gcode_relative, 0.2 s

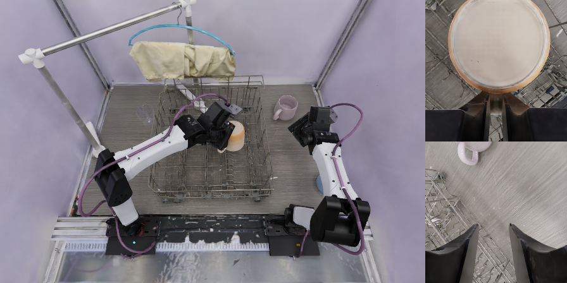R 332 -336 181, 69 -15 -71, -61 -65 -46, 42. L 270 -50 207, 42 -48 -77, -65 -75 12, 13. Camera -164 -9 970, 50 0 -87, -1 -100 -1

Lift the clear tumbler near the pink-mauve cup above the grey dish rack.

T1 G91 G1 X-1.0 Y-20.8 Z-8.3 A-4.3 B3.0 C-0.4 S42.4
T2 G91 G1 X0.9 Y-2.0 Z-4.8 A1.3 B-1.4 C-0.8 S0.0
